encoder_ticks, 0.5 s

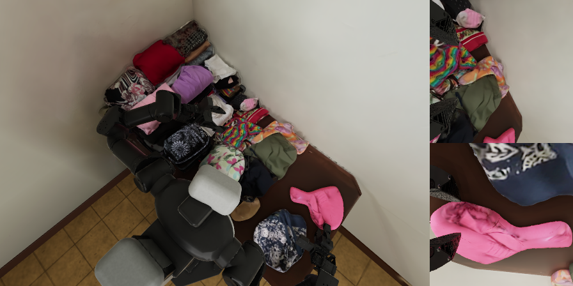R joints 18 -34 -32 -94 49 -35 42, 436 -487 35, 75 14 -65, 63 12 76, 49. L joints 17 79 40 -136 97 54 6, 450 228 313, 68 -49 -54, -61 -79 -5, 81. Camera 4 -98 1250, 30 28 -91, 68 -73 0
2247,1659,1683,974,2602,1653,2526,49,2247,2943,2508,499,3147,2657,2117,81

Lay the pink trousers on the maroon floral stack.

2246,1659,1684,974,2602,1653,2525,0,2247,2943,2508,499,3147,2657,2117,80
